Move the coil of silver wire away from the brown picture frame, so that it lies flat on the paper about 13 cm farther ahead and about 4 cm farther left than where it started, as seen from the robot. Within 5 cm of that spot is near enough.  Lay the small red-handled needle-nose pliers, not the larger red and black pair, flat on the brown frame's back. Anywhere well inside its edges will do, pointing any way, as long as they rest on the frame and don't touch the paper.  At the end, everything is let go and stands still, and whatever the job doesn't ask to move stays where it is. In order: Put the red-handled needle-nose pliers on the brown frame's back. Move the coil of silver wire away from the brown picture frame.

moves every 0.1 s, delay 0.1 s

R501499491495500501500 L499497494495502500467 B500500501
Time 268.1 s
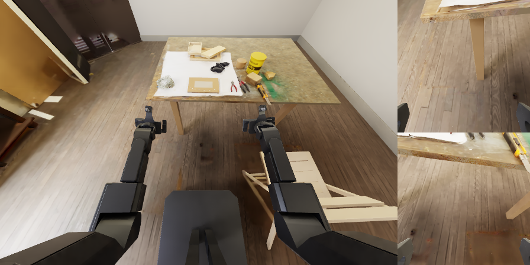C559 R573629348510556582599484498099e578603231 L436631349491557582599515501099e429604232

R501499483490500503500 L496498486490505500467
R502494477488501504500 L494490483490507500479
R506493473486501503500 L488488480488507501500
R507492472485501503500 L489490476486507500500
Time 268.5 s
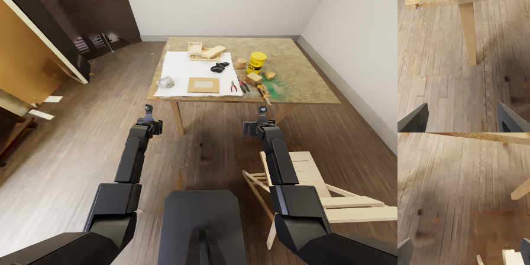C559 R572631341508571570599489500099e578603229 L438630344499569572599511491063e426602232

R509492471485501503500 L489491475486507500500
R507492472486501504500 L487491476486507501500
R507493473487501503500 L488491478487507501500
R506494484493501501500 L489493487493504501500
